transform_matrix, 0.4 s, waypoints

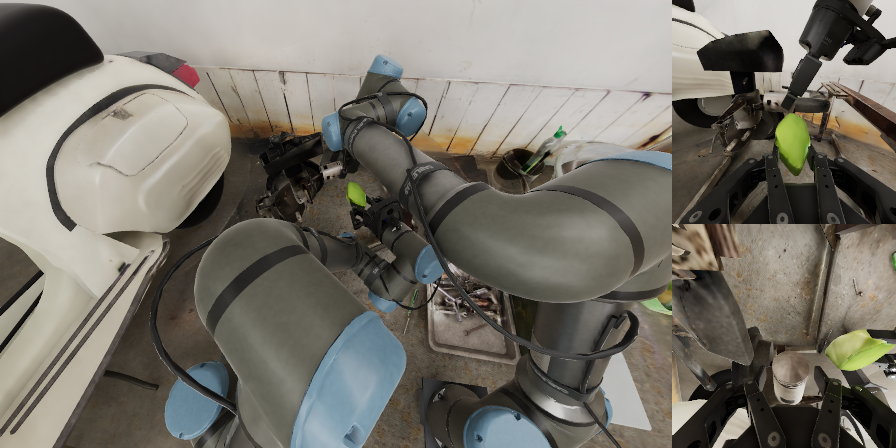R 628 87 389, -20 38 -90, -88 -47 0, 74. L 528 8 358, 78 55 -30, 59 -81 4, 42. Camera 101 -3 953, 49 11 -86, 13 -99 -5
right matrix: 0.427 -0.881 -0.202 0.628 -0.797 -0.473 0.375 0.087 -0.426 0.000 -0.905 0.389; gripper: 0.074
left matrix: 0.221 0.591 0.776 0.528 0.213 -0.805 0.553 0.008 0.952 0.043 -0.303 0.358; gripper: 0.042

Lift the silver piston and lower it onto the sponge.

right matrix: 0.428 -0.881 -0.200 0.627 -0.800 -0.473 0.370 0.089 -0.421 0.002 -0.907 0.388; gripper: 0.057
left matrix: 0.220 0.590 0.777 0.528 0.213 -0.806 0.553 0.008 0.952 0.044 -0.303 0.358; gripper: 0.002
